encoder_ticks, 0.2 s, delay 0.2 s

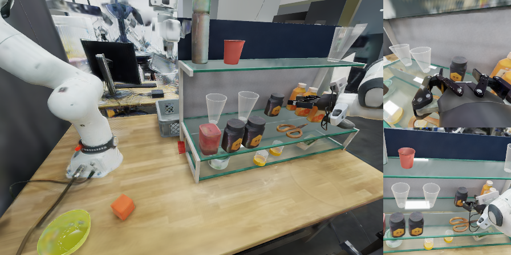R joints -30 29 11 -119 127 130 21, 709 -107 257, 90 36 -24, 37 -93 0, 89. Camera 180 577 537, 80 -25 -55, -28 -96 3
1711,2382,2177,696,3498,3522,2289,89

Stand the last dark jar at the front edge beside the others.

1715,2403,2170,743,3474,3535,2321,89
